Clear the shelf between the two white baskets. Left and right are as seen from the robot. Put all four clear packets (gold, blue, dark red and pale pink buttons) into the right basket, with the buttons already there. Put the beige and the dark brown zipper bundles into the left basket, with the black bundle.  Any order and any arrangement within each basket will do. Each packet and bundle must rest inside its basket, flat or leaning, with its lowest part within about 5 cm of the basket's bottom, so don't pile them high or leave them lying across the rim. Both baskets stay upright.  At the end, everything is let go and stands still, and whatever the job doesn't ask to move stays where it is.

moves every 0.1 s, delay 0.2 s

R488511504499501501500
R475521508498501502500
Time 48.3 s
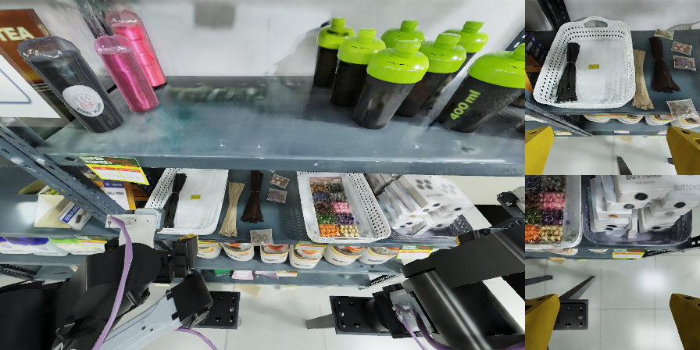C549 R617593284504589546600496499093 L449595289501557582600502498093

R461529514498501502500
R456528517498502501500
R455529519500503501500
R456532519501505502500
R459532518503506503500
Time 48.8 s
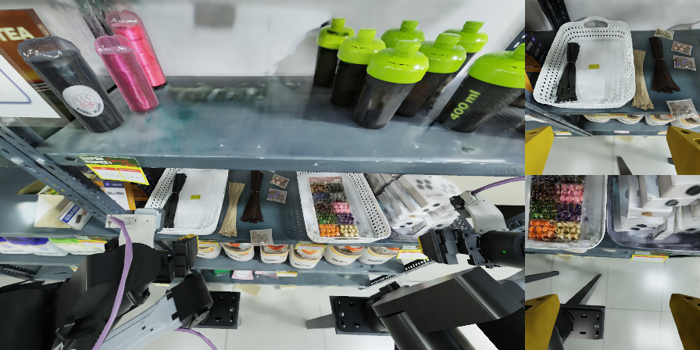C549 R602603289499590544600499505093 L449595289501557582600502498093

R463530518504507503500
R468525519505508504500
R472522521506508504500
R475516525508509503500
R476511528510508502500
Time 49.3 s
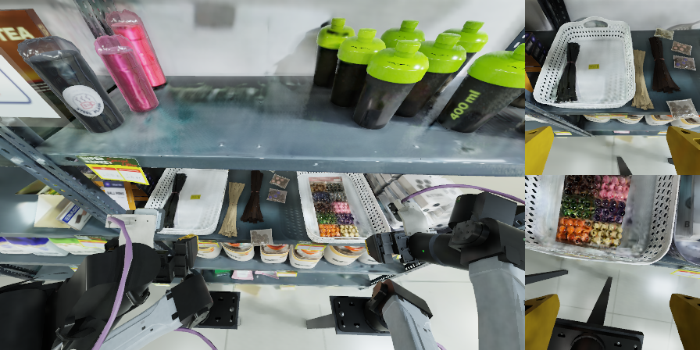C549 R581617294491590543599503513093 L449595289501557582600502498093

R475505531512508502500
R475502533512508502500
R470499533513508502500
R466497533514509502500
R459497531512509502500
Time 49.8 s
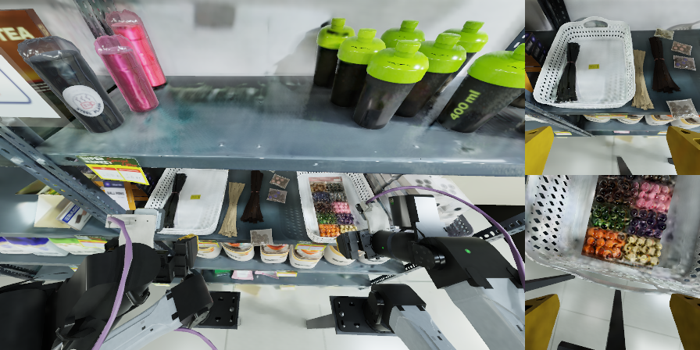C549 R566624300486587547598506520093 L449595289501557582600502498093

R455495531512511503500
R446491531512512503500
R439486531513513503500
R431480530516514504500
R426473531519514506500
